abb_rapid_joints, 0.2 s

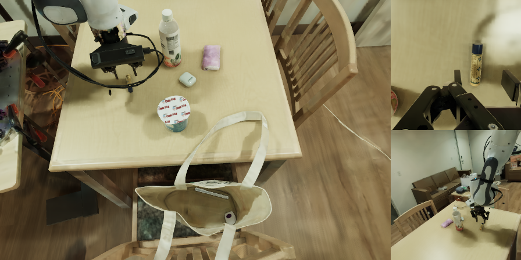R joints -2 24 -5 -138 7 162 -101, 482 -70 58, 0 0 -100, -100 2 0, 55. Camera 558 -645 707, 12 44 -89, 96 -26 0
MoveAbsJ [-2.4,24.2,-4.7,-138.0,6.6,162.2,-100.7], vmax, fine, tool0;
g_MoveTo 55.4;

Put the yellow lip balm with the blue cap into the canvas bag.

MoveAbsJ [-2.6,25.3,-4.4,-137.7,6.8,163.0,-100.9], vmax, fine, tool0;
g_MoveTo 48.7;
